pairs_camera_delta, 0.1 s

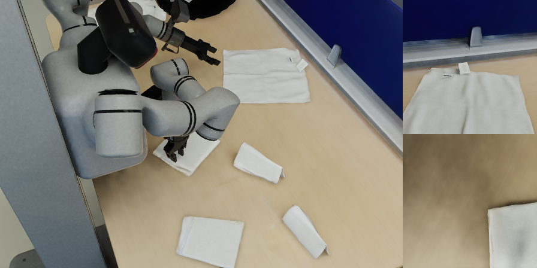R -72 61 1340, 0 67 74, 63 -58 52, 27. L 42 -267 1513, 82 30 48, 14 72 -68, 64. Camera 1082, 0 -67 -74

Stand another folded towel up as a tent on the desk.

R: position x=-11 y=+3 z=+5 rotation rx=+0.0 ry=-1.0 rz=-0.4 grip=+1
